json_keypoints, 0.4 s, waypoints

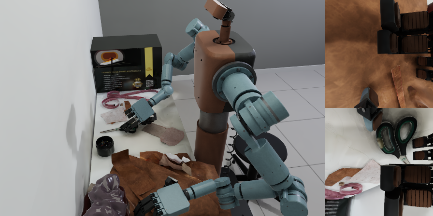R 399 -181 28, 36 -51 -78, -90 -41 -14, 83, tips -74 -62 116, -96 -156 118, -74 -170 114, -14 -81 61, 5 -92 53. L 321 397 46, 9 -13 -99, 79 62 -1, 98, tips -76 61 116, -97 172 112, -73 184 109, -12 83 62, 8 92 53. Camera 356 1006 943, -8 -82 -56, -99 10 0
{"right": {"points": [356.3, -119.0, 121.7, 445.6, -159.8, 35.6, 352.7, -201.8, 20.8], "thumb": [-74.0, -61.5, 116.2], "index": [-96.4, -156.2, 118.0], "middle": [-73.7, -170.5, 114.4], "ring": [-14.1, -81.4, 61.3], "little": [5.4, -91.8, 52.8]}, "left": {"points": [310.4, 413.2, 164.7, 367.6, 433.9, 45.5, 274.3, 361.0, 46.9], "thumb": [-76.1, 61.3, 115.6], "index": [-97.4, 171.7, 111.9], "middle": [-73.4, 184.4, 108.6], "ring": [-12.1, 82.6, 61.5], "little": [8.2, 91.9, 53.0]}}

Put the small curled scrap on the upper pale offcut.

{"right": {"points": [354.3, -123.1, 151.0, 446.8, -164.8, 65.4, 342.3, -206.4, 48.3], "thumb": [-74.6, -59.4, 117.4], "index": [-99.5, -161.9, 116.9], "middle": [-76.7, -176.2, 113.0], "ring": [-14.1, -81.6, 61.6]}, "left": {"points": [310.4, 413.1, 164.7, 368.3, 434.4, 45.6, 273.6, 360.5, 46.9], "index": [-97.2, 171.1, 112.1], "middle": [-73.2, 184.0, 108.7], "ring": [-12.1, 82.4, 61.1], "little": [8.2, 91.9, 52.9]}}
